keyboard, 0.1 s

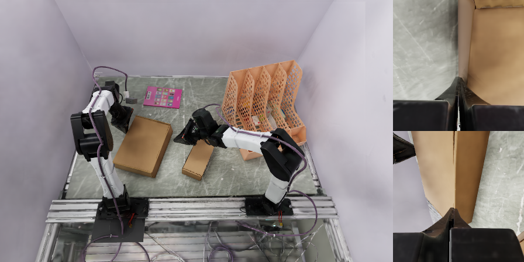R -55 840 461, -71 60 35, 61 79 -12, 0. L -300 893 529, 19 98 7, 95 -16 -26, 0. Camera 949, 3 86 51, 100 -4 0

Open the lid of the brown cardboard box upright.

-
